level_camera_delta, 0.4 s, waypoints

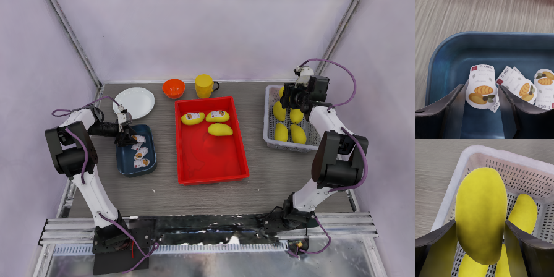R 342 747 656, -14 52 84, 99 2 16, 53. L -315 861 539, 81 53 24, 28 0 -96, 41. Camera 923, 0 85 52, 100 0 0

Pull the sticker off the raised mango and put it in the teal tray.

R546587526490537498460 L498505496499500499459
